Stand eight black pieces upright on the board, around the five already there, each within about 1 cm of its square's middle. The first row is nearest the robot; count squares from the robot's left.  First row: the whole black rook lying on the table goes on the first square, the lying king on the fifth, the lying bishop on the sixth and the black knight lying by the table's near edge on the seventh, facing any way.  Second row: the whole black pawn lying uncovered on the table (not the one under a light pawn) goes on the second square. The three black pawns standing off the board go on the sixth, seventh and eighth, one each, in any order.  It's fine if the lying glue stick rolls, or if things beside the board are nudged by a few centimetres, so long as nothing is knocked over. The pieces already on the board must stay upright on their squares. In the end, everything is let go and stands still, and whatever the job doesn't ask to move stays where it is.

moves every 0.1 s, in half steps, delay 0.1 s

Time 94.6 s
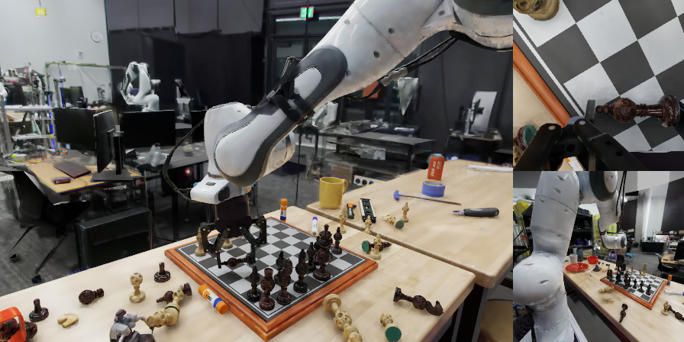C514 R493597409509600502598491517068e572471352

R490512510
R490508508
R488506508
R488504508
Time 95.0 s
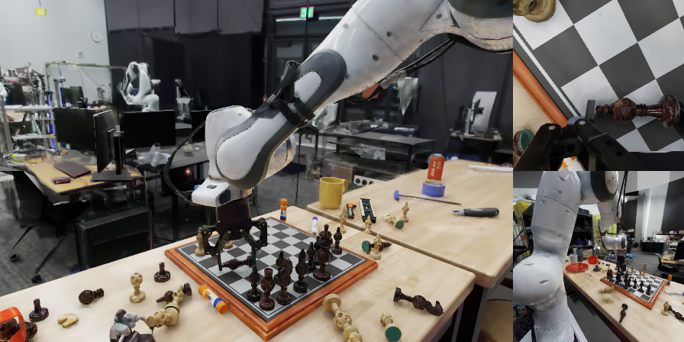C514 R494599410509600502598491518068e572471353

R488504508
R490504506
R490504506
R490500504
R490498502
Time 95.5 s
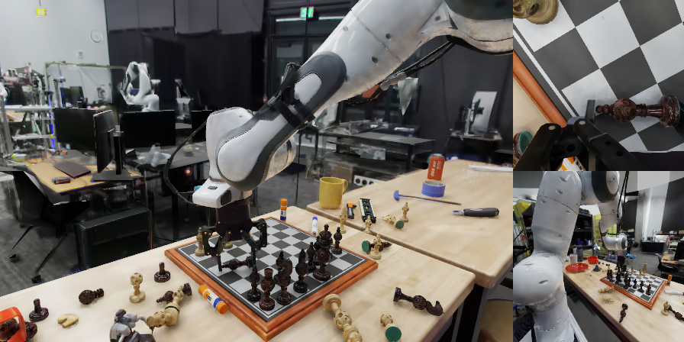C514 R493600410508600502598492519068e572472353

R492498502
hold
hold
R504500498
